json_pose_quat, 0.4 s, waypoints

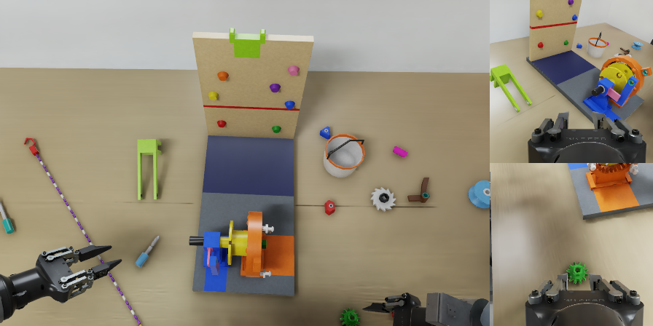R 235 -235 59, 12 48 -87, 97 -25 -1, 32. L 333 247 169, 48 -68 -56, -72 -67 20, 36. Camera 152 1 913, 45 0 -90, 0 -100 0
{"right": {"position": [0.235, -0.235, 0.059], "rotation": [0.159, -0.766, -0.589, -0.201], "gripper": 0.032}, "left": {"position": [0.333, 0.247, 0.169], "rotation": [0.265, 0.828, -0.308, 0.386], "gripper": 0.036}}

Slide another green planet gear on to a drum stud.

{"right": {"position": [0.240, -0.217, 0.025], "rotation": [0.160, -0.766, -0.590, -0.200]}, "left": {"rotation": [0.266, 0.828, -0.307, 0.385]}}
